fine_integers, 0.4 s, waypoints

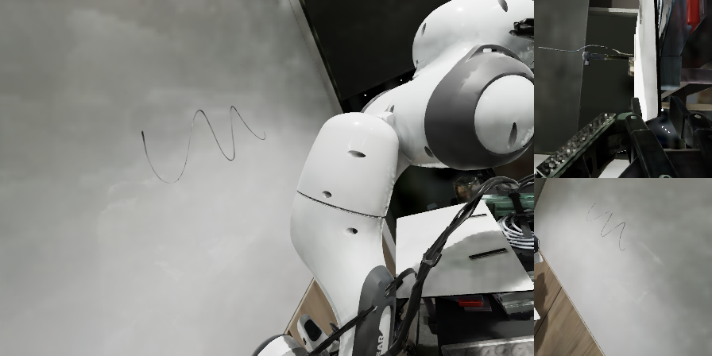R 382 162 48, -47 -88 4, -6 -1 -100, 32. Camera 216 595 444, 61 -78 -18, -76 -49 -43
38170,16169,4773,-4270,-19005,19506,3231

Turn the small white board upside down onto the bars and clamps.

37758,15787,5141,-4152,-19258,19599,0
